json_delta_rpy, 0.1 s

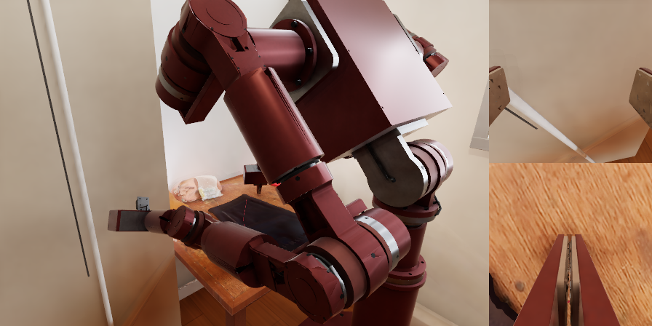R 471 -187 19, 35 -22 -91, -53 -85 0, 0. L 270 429 198, 92 1 -40, -13 -94 -32, 74. Camera -406 633 586, 72 -60 -34, -64 -77 0

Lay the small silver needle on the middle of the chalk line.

{"right": {"position": {"x": 0.2, "y": -1.2, "z": 7.3}}}
